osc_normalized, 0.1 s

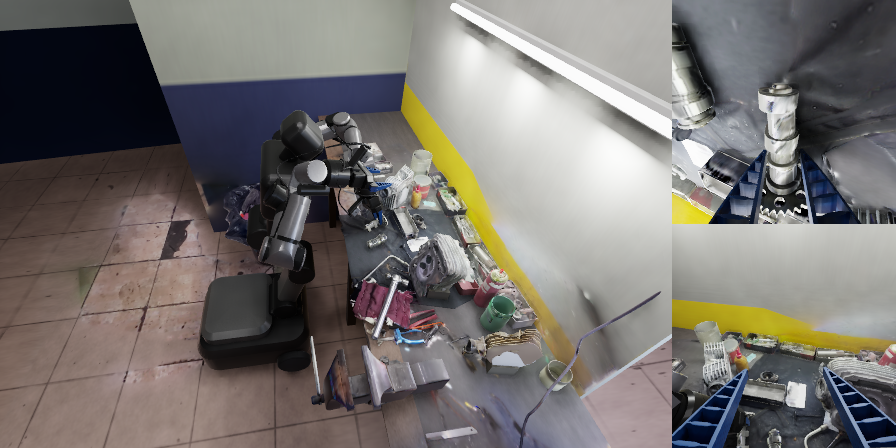R 324 -274 385, 92 24 -31, 26 -97 0, 75. L 380 -118 31, 29 -27 -92, -25 91 -34, 32. Camera 36 -1163 1060, 10 71 -70, 99 -14 0

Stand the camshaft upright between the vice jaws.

[0.000, 0.000, 0.000, 0.000, 0.000, 0.000, -0.49, -0.007, -0.055, 0.046, -0.082, 0.030, 0.043, 1.00]
